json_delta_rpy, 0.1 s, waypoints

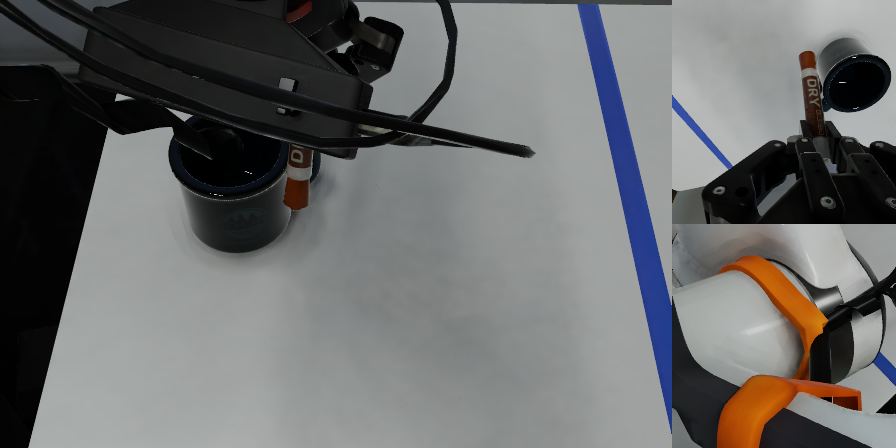R 458 -95 226, 18 30 -94, -84 55 2, 18. Camera 385 -496 618, 13 58 -80, 97 -22 0

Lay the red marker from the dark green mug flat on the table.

{"arm": {"position": {"x": 59.2, "y": -56.3, "z": -31.4}, "rotation": {"roll": -21.6, "pitch": 13.5, "yaw": -3.1}, "grip": 0.00}}
